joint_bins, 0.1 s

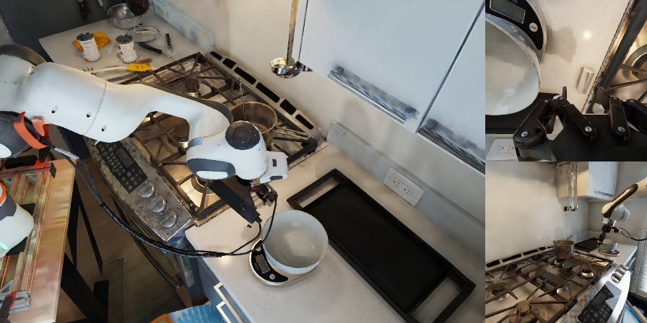R joints -29 41 22 -90 3 138 -50, 735 -98 118, 19 22 -96, -57 82 7, 58. Camera 556 -677 940, 15 65 -74, 98 -21 1

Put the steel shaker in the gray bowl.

126 129 131 126 131 131 125 165
